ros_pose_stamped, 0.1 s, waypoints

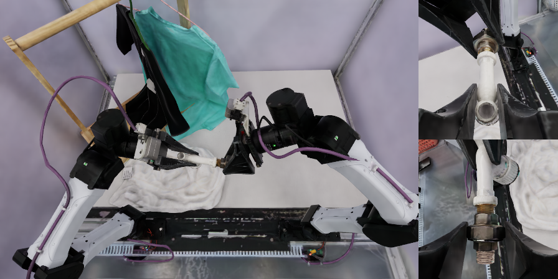R 96 -12 398, -6 90 -43, 92 -11 -36, 44. L 104 75 405, -14 -99 -6, -95 16 -27, 23. Camera -164 7 970, 49 4 -87, 1 -100 -4
right_pose: {position: {x: 0.0960, y: -0.0115, z: 0.3980}, orientation: {x: -0.692, y: -0.487, z: -0.275, w: 0.457}}
right_gripper: {position: 0.0438}
left_pose: {position: {x: 0.1038, y: 0.0753, z: 0.4048}, orientation: {x: 0.397, y: -0.612, z: 0.515, w: 0.451}}
left_gripper: {position: 0.0229}

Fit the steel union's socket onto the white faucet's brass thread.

right_pose: {position: {x: 0.0976, y: 0.0019, z: 0.4066}, orientation: {x: -0.700, y: -0.458, z: -0.229, w: 0.498}}
right_gripper: {position: 0.0309}
left_pose: {position: {x: 0.1054, y: 0.0743, z: 0.4121}, orientation: {x: 0.309, y: -0.645, z: 0.571, w: 0.403}}
left_gripper: {position: 0.0094}
